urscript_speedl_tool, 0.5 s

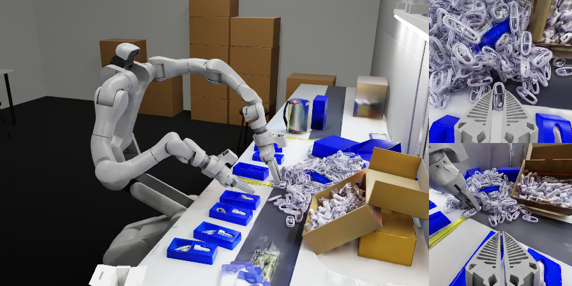R 156 760 1486, 79 60 11, 13 1 -99, 4. L 293 774 1631, 35 93 -11, -29 0 -96, 27. Base. Camera 836, 0 34 94, 100 0 0

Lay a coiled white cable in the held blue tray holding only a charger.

speedl(in_tool([-0.049, 0.001, 0.009, 0.70, -0.04, -0.54]), a=5) # right
rq_move(255) # right
speedl(in_tool([-0.152, 0.108, -0.107, -0.22, -0.08, 0.67]), a=5) # left
rq_move(209) # left
set_base([0.000, 0.000, 0.000])
